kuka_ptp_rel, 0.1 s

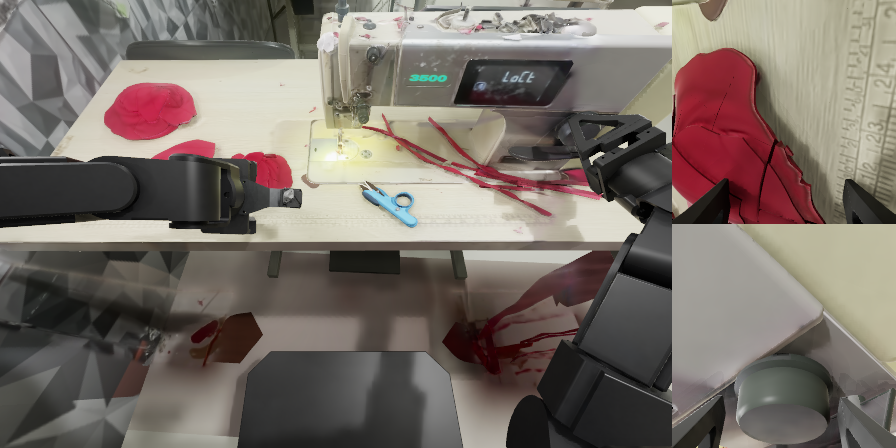R joints -5 7 -28 -118 -54 -11 55, 540 -339 111, 97 15 -18, -3 -70 -72, 61. L joints 69 -51 -99 124 28 -6 -71, 485 179 28, 55 -2 -84, -83 4 -55, 59. Torso joints 120. Base. Camera 219 27 399, 50 1 -86, 0 -100 -1

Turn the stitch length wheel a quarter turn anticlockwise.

R: PTP_REL {A1 -0.06, A2 0.03, A3 0.05, A4 0.12, A5 0.04, A6 0.00, A7 -0.02}
R: GRIP(62.0)
L: PTP_REL {A1 -0.12, A2 -0.12, A3 -0.05, A4 -0.11, A5 0.01, A6 -0.21, A7 0.57}
L: GRIP(59.7)
